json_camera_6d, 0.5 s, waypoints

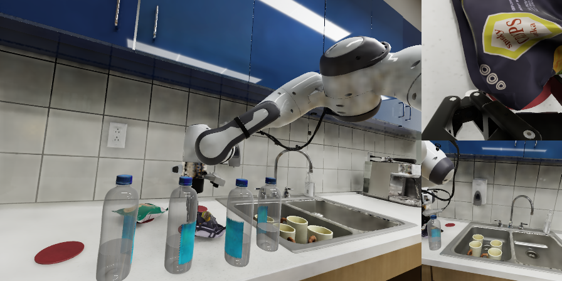R -70 291 581, -7 100 -7, 19 -6 -98, 75. Camera 271, 8 -99 6
{"arm": {"position": [-0.070, 0.291, 0.581], "rotation": [0.980, 0.077, 0.183, 0.188, -0.059, -0.980], "gripper": 0.075}}

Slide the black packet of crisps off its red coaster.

{"arm": {"position": [0.004, 0.292, 0.598], "rotation": [0.982, 0.091, 0.167, 0.172, -0.051, -0.984], "gripper": 0.075}}
